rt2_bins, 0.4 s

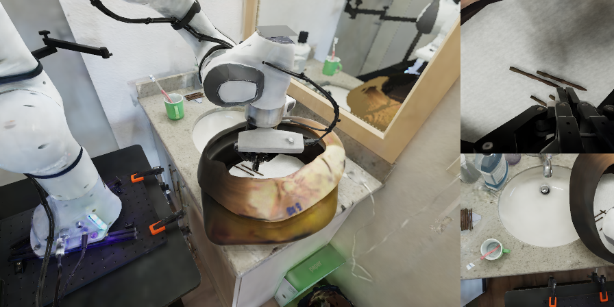R 433 -166 96, 1 1 -100, -85 53 -1, 5. Camera 128 -498 565, 40 60 -69, 85 -52 3

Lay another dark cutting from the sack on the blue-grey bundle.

0 132 133 141 129 128 128 254
